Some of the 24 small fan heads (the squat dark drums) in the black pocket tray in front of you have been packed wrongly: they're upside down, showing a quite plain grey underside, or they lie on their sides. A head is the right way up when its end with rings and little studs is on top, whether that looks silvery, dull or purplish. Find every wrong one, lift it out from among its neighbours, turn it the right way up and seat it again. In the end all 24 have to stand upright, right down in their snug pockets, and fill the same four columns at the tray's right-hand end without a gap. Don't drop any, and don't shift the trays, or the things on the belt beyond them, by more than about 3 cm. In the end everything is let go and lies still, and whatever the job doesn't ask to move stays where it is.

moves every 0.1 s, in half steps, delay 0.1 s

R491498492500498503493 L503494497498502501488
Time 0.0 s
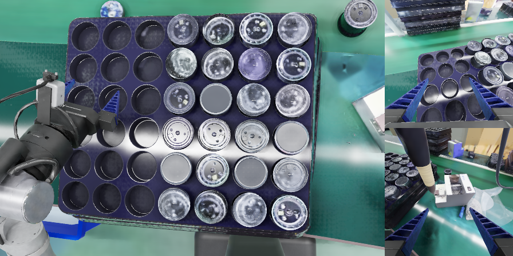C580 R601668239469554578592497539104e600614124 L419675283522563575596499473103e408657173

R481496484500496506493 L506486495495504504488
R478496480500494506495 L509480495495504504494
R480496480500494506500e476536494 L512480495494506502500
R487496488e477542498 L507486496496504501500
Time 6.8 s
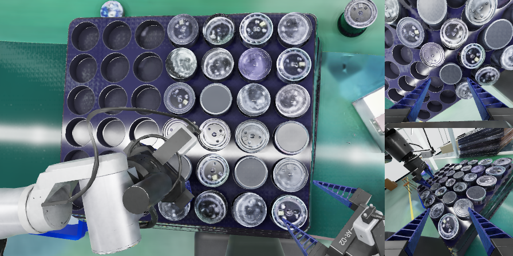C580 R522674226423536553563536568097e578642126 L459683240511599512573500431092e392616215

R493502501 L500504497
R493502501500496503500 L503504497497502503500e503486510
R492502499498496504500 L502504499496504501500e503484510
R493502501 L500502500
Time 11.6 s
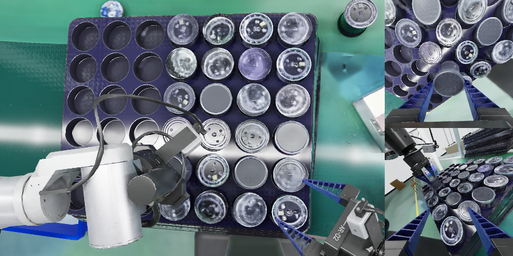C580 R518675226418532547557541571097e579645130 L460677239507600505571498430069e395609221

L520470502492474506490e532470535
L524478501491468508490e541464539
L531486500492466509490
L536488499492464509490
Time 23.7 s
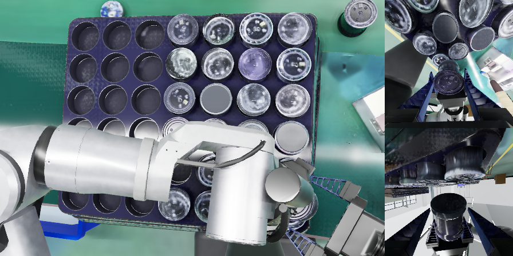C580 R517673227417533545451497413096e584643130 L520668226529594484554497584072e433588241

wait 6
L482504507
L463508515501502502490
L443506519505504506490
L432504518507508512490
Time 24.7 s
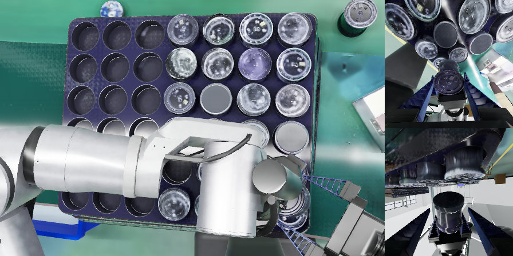C580 R517673227417533545452497413096e584643130 L515668228528595485555497583072e430588240

L438502516509508514490
L438498513509506511490
L431496514509508511490
L435498513509506511490
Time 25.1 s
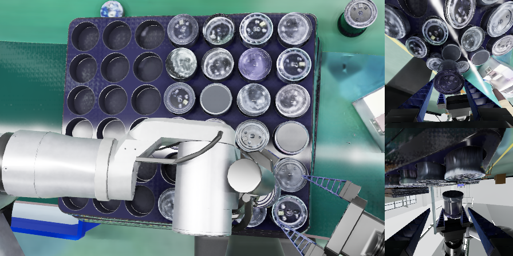C580 R517673227417533545452497413096e584643130 L501669231519598490560497580071e423585238

L437496512509506511490e463500484
L431496511509508511490e459500482
L440496509508506509490
L438496508508506509490
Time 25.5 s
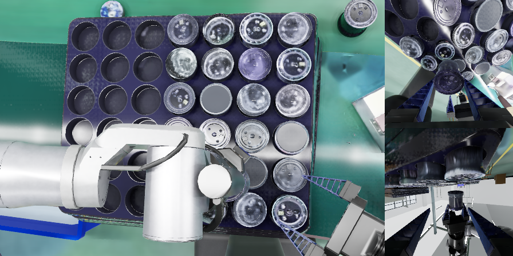C580 R517673227417533545452497413096e584643130 L488668234512599495564496577071e415584234

L430498510509508511490
L434500509507508512490
L441504505509508514490
L445506507510506512490
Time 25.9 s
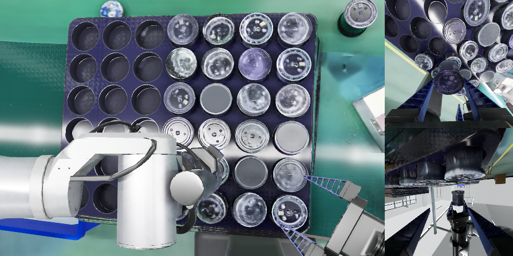C580 R517673227417533545452497413096e584643130 L475668236504600501568497573071e408582230

L451506504508506509490e477506485
L460504502506506508490e480508488
L476502499504504505490
L483508501504504505490
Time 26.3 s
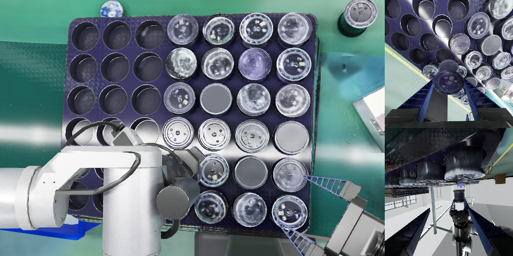C580 R517673227417533545452497413096e584643130 L466669237498600506571497570071e404582228

L486514502505504506490
L486514499504502507490
L489510499502502506490
L489510499501502504490
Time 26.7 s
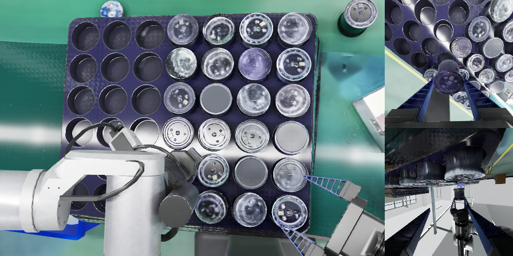C580 R517673227417533545452497413096e584643130 L464671238494599509573498568071e405582228

L490510498501502504490
L490510498504502505490
L492510499504502505490
L493506498
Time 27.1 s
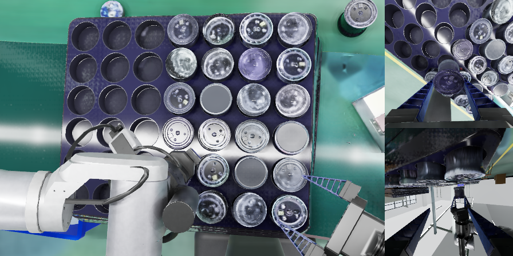C580 R517673227417533545452497413096e584643130 L462673238492599511574498567071e405583228

L496502498
hold
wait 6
L497516503500500500507
L495530504
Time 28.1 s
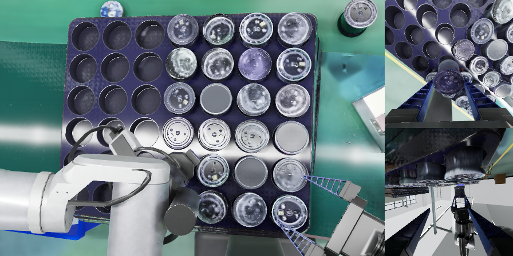C580 R517673227417533545452497413096e584643130 L461675238491599512574499567071e405584229

L499542498
L502546499
L502540496
L503532497
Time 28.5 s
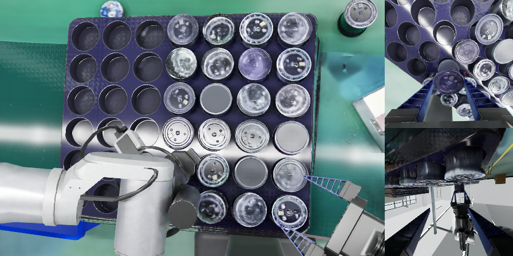C580 R517673227417533545452497413096e584643130 L461683238491599512574499567072e406588230

L505522496
L508516494
L506516498497500500500
L502518499495502497500
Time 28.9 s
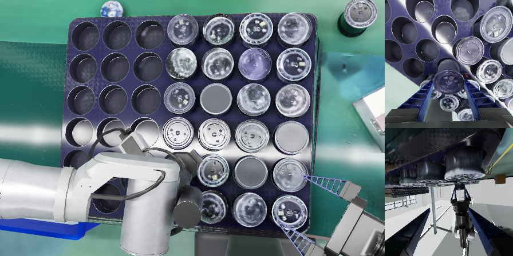C580 R517673227417533545452497413096e584643130 L461687237491599512574499567072e406591231

L498520504491500492500e480518488
L497518505489498491500
L496514508492498491500
L498512507495500494500
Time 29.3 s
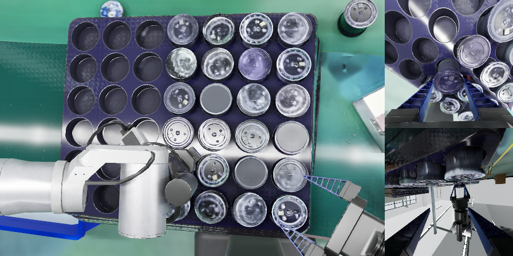C580 R517673227417533545452497413096e584643130 L460691238495600506575500566072e404594229

L500512506496498495500
L500510503496498495500
L500510503495500497500
L500510503495500497500
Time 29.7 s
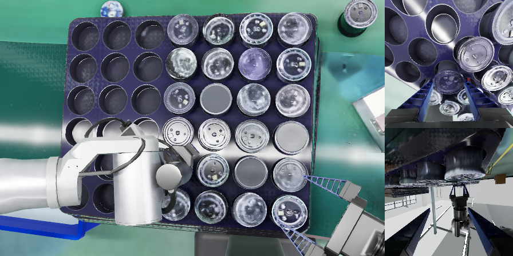C580 R517673227417533545452497413096e584643130 L460693239498600502575500567072e402595228

L500508503
L500504503
hold
hold
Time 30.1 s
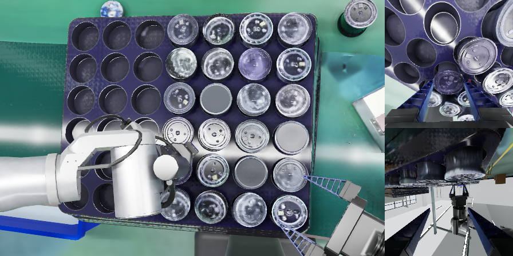C580 R517673227417533545452497413096e584643130 L460694239499600500575500567072e401596228

hold
L501500502500500497520
L503500500500500497520
L502500499500500500513
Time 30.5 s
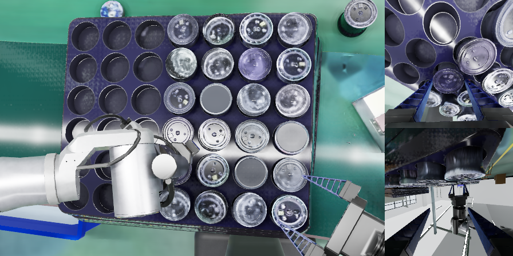C580 R517673227417533545452497413096e584643130 L460694239500600501575500567084e401596228

hold
hold
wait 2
L500490500
L500482500
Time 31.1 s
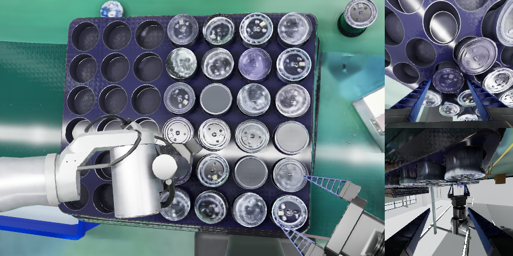C580 R517673227417533545452497413096e584643130 L460694239500600500575500567092e401596228

L498466501
L498454501
L530462501499500498500
L558476498497500497500
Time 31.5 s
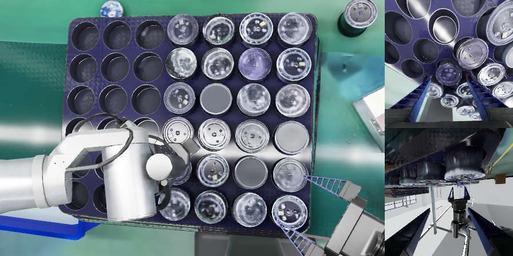C580 R517673227417533545452497413096e584643130 L461687239500600500574500567092e401592227

L553486497
L552490500497500497500
L564490498e544520528
L571490500e551522530
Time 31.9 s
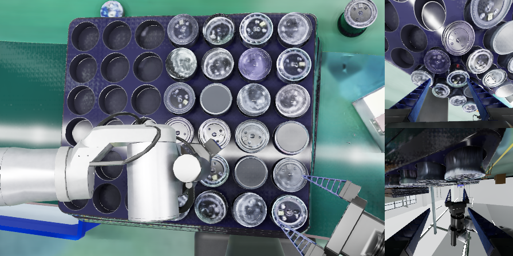C580 R517673227417533545452497413096e584643130 L472684238502600498575500567092e409593232

L547494497
L546496498497500497500
L558496498
L562496500
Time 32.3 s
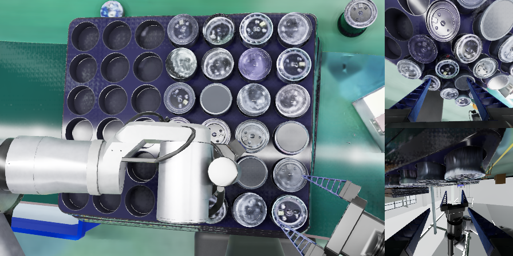C580 R517673227417533545452497413096e584643130 L484683237503600497575500567092e418596237

L548496501
L537502500499500498500
L531508500497498497500e521520506
L526508499e517520504
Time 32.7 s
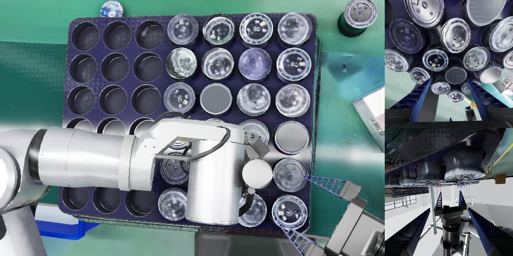C580 R517673227417533545452497413096e584643130 L494683237504600496575499566092e426597240

L520508499
L517506499
L512506498499500498500
L510504499
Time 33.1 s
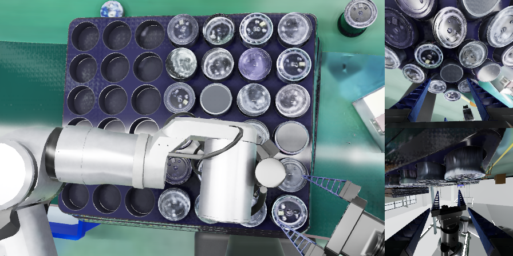C580 R517673227417533545452497413096e584643130 L498684237505600496574499567092e430600241

L513504500
L513506500
L511504501
L507504499
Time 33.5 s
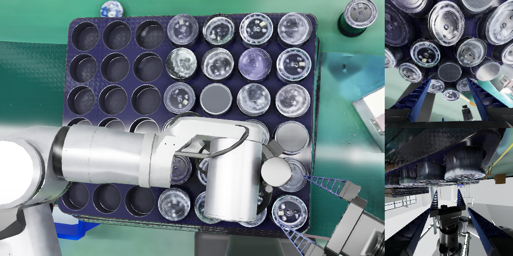C580 R517673227417533545452497413096e584643130 L500685237506600495575499567092e431601241

L503502500
hold
hold
L500516500
L500530500
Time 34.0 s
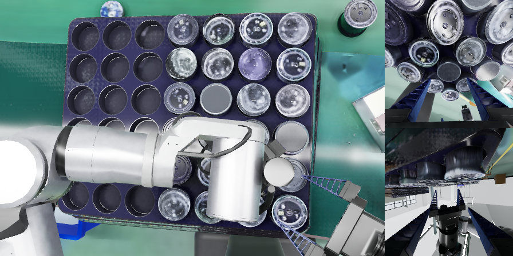C580 R517673227417533545452497413096e584643130 L501686237506600496574498567092e432601242

L499522496
L500520497
L502522499
L497522497
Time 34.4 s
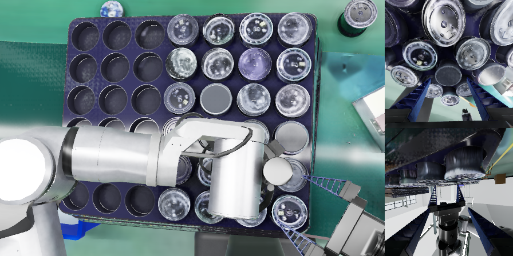C580 R517673227417533545452497413096e584643130 L501690237506600496574498567092e432604241

L499518498
L502516499
L502510499
L499510498
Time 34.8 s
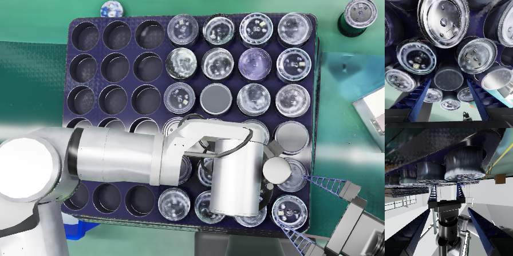C580 R517673227417533545452497413096e584643130 L501693237506600496574499567092e433606241

L499512498
L500514497
L502510499
L500506500
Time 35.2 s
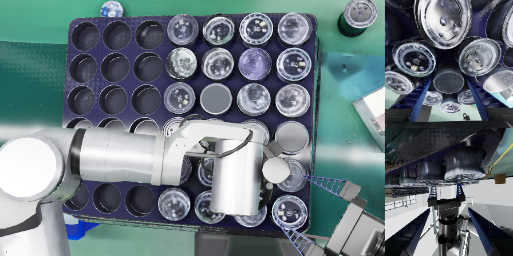C580 R517673227417533545452497413096e584643130 L501695237506600496574499567092e433607241

hold
hold
hold
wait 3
L500500497497500500463
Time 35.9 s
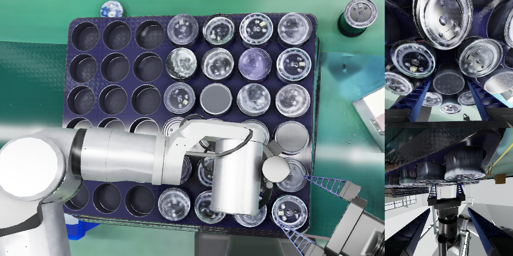C580 R517673227417533545452497413096e584643130 L501696237506600495574499567092e433607241

L500500497497500500463
L500500500500500500477
L500500500500500500485
L500494500500500500485
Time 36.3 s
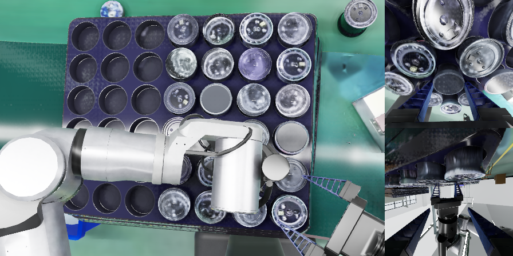C580 R517673227417533545452497413096e584643130 L501696237506600495574499567070e433607241

L500490500500500500485
L500480500
L498476501
L498468501
L498464501
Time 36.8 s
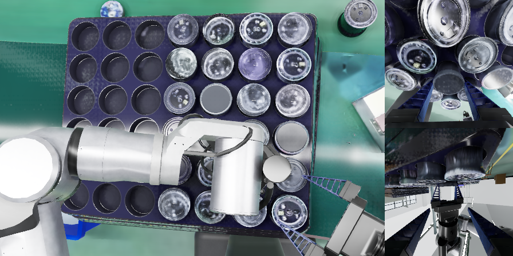C580 R517673227417533545452497413096e584643130 L501692237506600495574499567070e433605241

L500454503
L500448503
L500440503
L500436503
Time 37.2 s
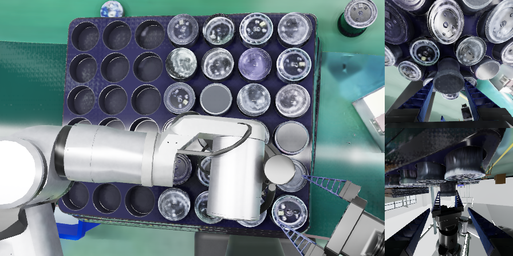C580 R517673227417533545452497413096e584643130 L501683237506600494574500567070e432600241

L507432499496494493490e483484496
L513430494490488488490e474492494
L533456480483482480490
L549480474481478477490
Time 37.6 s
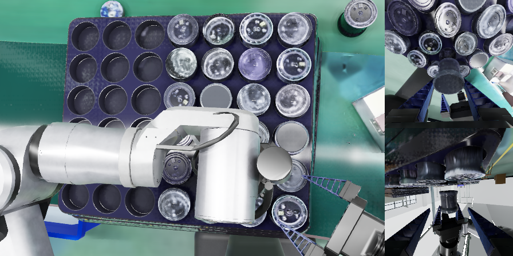C580 R517673227417533545452497413096e584643130 L503670235513599490570498571070e429597241

L530496480487486488490
L527500485492490491490
L536502480493490488490
L534502479491492489490
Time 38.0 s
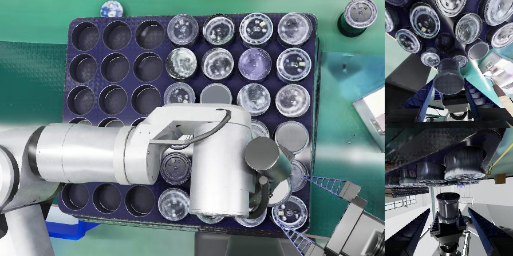C580 R517673227417533545452497413096e584643130 L511668231525595483562498579070e427600241

L527502482494494492490
L521502488495494494490
L515500490496496495490
L512498493497496497490
